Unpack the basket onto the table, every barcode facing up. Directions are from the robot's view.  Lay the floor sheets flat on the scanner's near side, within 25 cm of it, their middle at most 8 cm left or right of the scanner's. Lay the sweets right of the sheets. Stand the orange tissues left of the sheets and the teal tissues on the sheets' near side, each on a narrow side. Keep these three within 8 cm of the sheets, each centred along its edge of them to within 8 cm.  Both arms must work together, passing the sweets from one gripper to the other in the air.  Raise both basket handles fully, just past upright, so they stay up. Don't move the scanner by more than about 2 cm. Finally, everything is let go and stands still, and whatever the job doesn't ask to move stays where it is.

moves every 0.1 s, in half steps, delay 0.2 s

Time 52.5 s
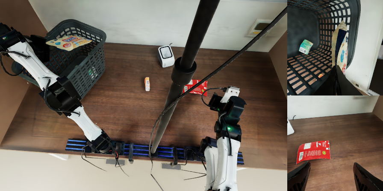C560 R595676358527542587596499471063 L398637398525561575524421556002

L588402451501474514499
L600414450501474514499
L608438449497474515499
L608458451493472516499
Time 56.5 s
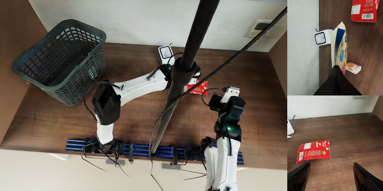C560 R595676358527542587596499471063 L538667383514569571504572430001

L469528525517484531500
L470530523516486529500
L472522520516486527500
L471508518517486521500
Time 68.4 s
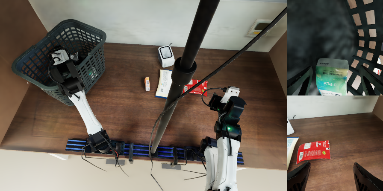C560 R595676358527542587596499471063 L418710422554576537569435531072

L512518491493500497485
L512516489491500498490
L512516489491500498483
L512514489493500497487
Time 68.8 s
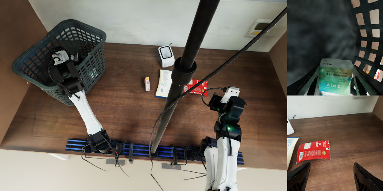C560 R595676358527542587596499471063 L418711422554576537569435532052

L512512489493500497493
L512512489493500497494
L510512490493500497494
L510510492494500499504
L509510492494500499500
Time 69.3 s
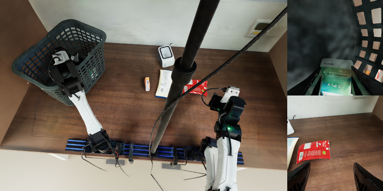C560 R595676358527542587596499471063 L419711422554575537569435532043

L507510492494500499500
L507510492
L505510495
L503510495
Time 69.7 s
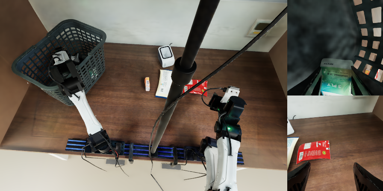C560 R595676358527542587596499471063 L419712421555575537568434532043

L503508495
L503508495
L503506497
L503506497
L503506497
L503506497
L503506497
L503506497
L503506497
L503506497
L503506497497500503522
L503506497497500503522
L500502500500500502512
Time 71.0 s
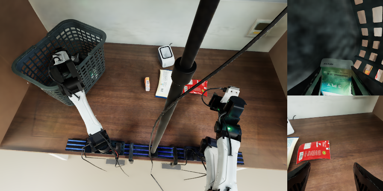C560 R595676358527542587596499471063 L419712421555575536568434533048

L494500501
L494500499
L496500499
L502498498498502500500
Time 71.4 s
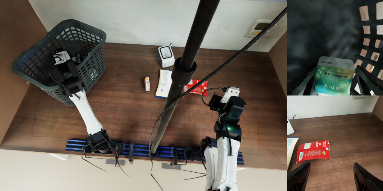C560 R595676358527542587596499471063 L420713421556575535568435534063

L506498499
L510500500498504500500
L514502499496506501500
L514502499496506501500
L511502502
L505502503
L505500503
L505500503
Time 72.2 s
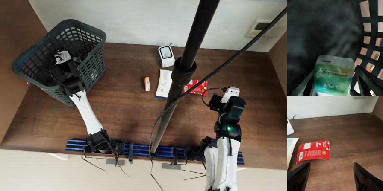C560 R595676358527542587596499471063 L422713420556576533568435535064

L505502503
L505500503
L505500503
L505500503
L505500503
L505500503
L505502503
L505500503
L505502505500502500494
L507504505500502500494
L507506505502502498488
L508506507502502498491
L508502507503502495483
L508500507503502495486
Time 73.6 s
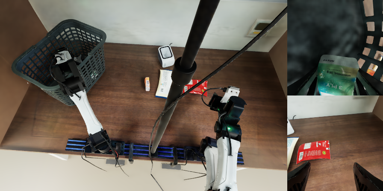C560 R595676358527542587596499471063 L422714420554578531570437535052

L506498507503502495490
L508496507505502495492
L506496509505502495492
L508496507505502495492
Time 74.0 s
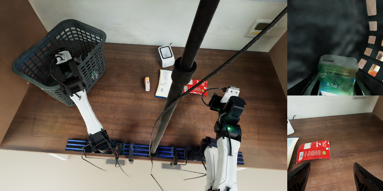C560 R595676358527542587596499471063 L422714420554578531570438535045

L508496507503500495490
L508496507503500495490
L505498505
L505498505
L503498503
hold
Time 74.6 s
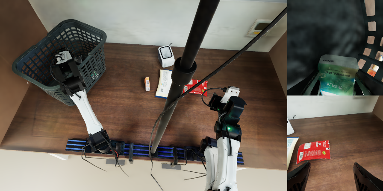C560 R595676358527542587596499471063 L422714420556577531569436535045

hold
hold
L487484507
L474468512
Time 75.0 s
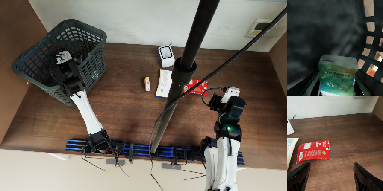C560 R595676358527542587596499471063 L423714420556576532568436534045

L461440517505500503490
L447412521512500508490
L441372519528504517490
L439350511538506525490
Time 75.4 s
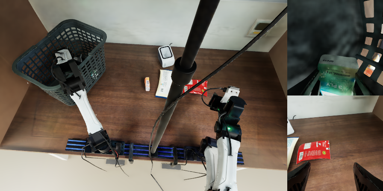C560 R595676358527542587596499471063 L422712421559576527567435536045

L438336497547510529490
L437308491554514534490
L441282490566520539490
L448278488570524542490
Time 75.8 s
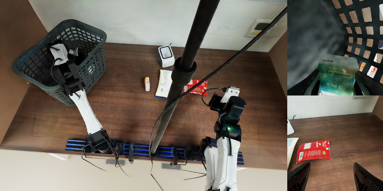C560 R595676358527542587596499471063 L419700423557576531572436527045

L463292479568528543490
L474306473564530544490
L487320466562530542490
L496326462562530544490
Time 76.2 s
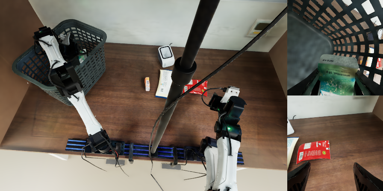C560 R595676358527542587596499471063 L415675422551574544582443500045

L511330455561530544490
L520334449558530543490
L535342444558532543490
L547356441556534543490
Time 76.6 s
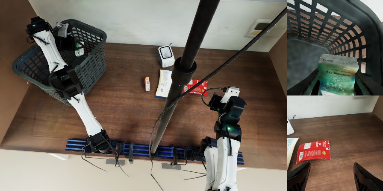C560 R595676358527542587596499471063 L416658420548570553588460474045

L562370438557536547490
L577380437557538549490
L593396429560542551490
L601410426560544553490
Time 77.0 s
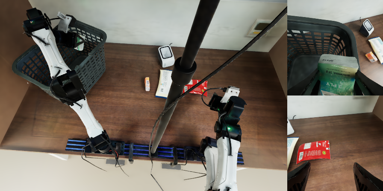C560 R595676358527542587596499471063 L425642414546564562586486451045

L610440422561544555490
L612462421561544557490
R467494509484502514500 L612494419559540557490
R434488518469504527500 L608514422559538557490
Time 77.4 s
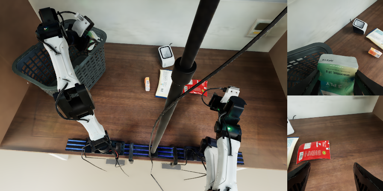C560 R595676358527542587596499471063 L444634407548556568569523431045

R409466532459510539509 L605536425557534557490
R409450536459522546509 L600548430558532559490
R406448538459530549509 L595560437559528559490
R400450541458532552505 L590568442561526559490
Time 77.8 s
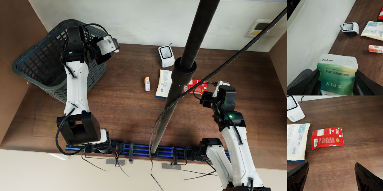C560 R580677360513566574597506477070 L468640396555547569538560429045

R391452544456530554508 L585576445563522558490
R378454544457528558506 L580580452565518556490
R366456543454522561507 L577582457565514556490
R359462538450520564505 L572584464565512556490
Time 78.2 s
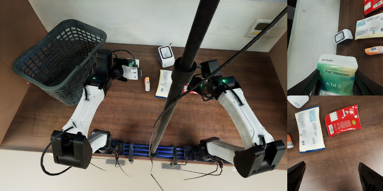C560 R564672365502588547591517463080 L491656385562540568502586448045

R354464535448516564508 L568584471566508553490
R351464531444514565506 L565586478568506553490
R359464528448512562506 L546580486555500548490
R364466525451510557500 L528564496546496541490
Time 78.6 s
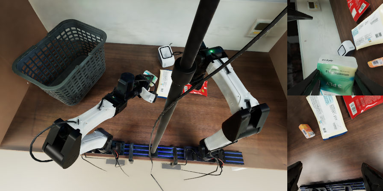C560 R545667372480596520581527448090 L513672375568530567474595483045

R394490510468508542500 L499520513534490526490
R420514500483504526500 L482496520524486515490
R443536492491502514500 L474478522515484505490
R454556485489502506500 L478472521512486499490
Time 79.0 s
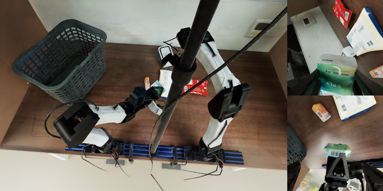C560 R528665378458591501570534437094 L522686371567530567455589504045

R457562482491502504500 L479474519510488498490
R459560482492502502500 L479474519509488496490
R463554481492500502500 L483474516507490496490
R466548483494500501500 L486478511505492495490
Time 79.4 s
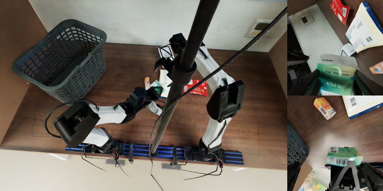C560 R521674378454589500569536437094 L521685372565530570453588506045

R476532485 L490484508503494497490
R486522483494500499500 L497478507503498495490
R490514482494500499500 L503472505505500493490
R490514482494500499500 L503472505505500493490
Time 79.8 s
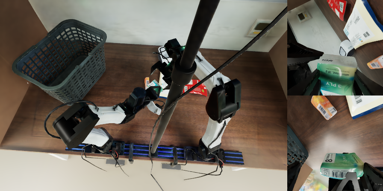C560 R517680378453588501568536436094 L518686373562531573451587505045

R490514482493498497500 L507474503505500493490
R492514479493498497500 L507476503505502493490
R490514482493498497500 L509480502503502493490
R499504494 L506514499
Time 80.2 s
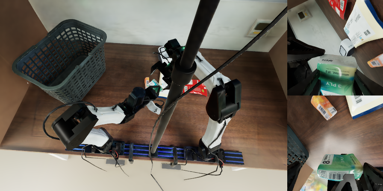C560 R516681377453588500568536436094 L518683373562527574453588507045

R503500503 L502528498493502506490
R503500503 L502528498493502506490
R503500503 L500526498493500506490
R503498503 L500520498495500505490
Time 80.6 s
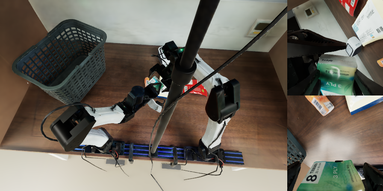C560 R515682375454589498568534436094 L519680374563523574456589509044

R503498503 L498512498
R501498506 L498506498
R501498504 L498504498
R501498504 L500504498
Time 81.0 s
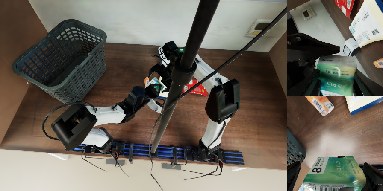C560 R515682375454589498568534436094 L519682374563526573455589507044

hold
hold
R499498496500500502495
R498498490500500502495
R499498488500500500462
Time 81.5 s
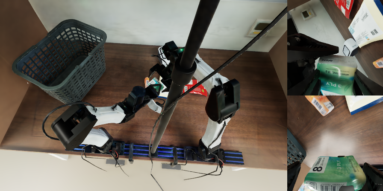C560 R515682375454589498568534436093 L519682374563527573454589507044

R502500489500500500464
R500498492500500502483
R500496492500500502488
R500496492500500502488
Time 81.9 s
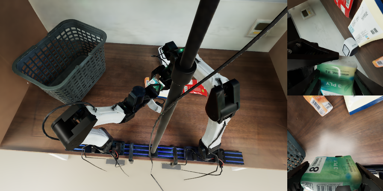C560 R516682375455589498569533435067 L518682374562527574454589507044

R500496492500500502488
R500496492 L500502498500500500529
R501496494 L500500500500500500529
R499494494 L500500500500500500517
R498490498
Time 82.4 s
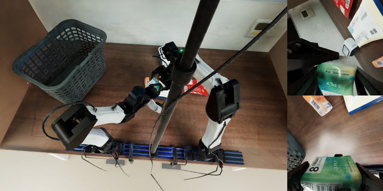C560 R516683375455589497568533435067 L519682374562527574454588507063

R498492498
R498494498
R500498500 L492498491
L486494484
